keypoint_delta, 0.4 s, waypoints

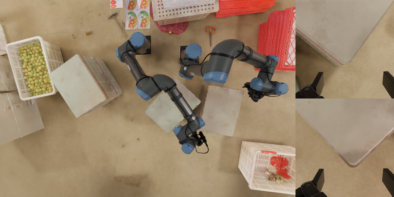R 649 1346 -105, -19 97 -14, -61 0 79, 87. L 284 1325 -462, 43 90 5, 47 -18 -86, 88. Camera 1617, -11 99 -13, 99 11 0

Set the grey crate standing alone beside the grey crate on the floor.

R495557500502501496496501503 L516582495496509518487494516
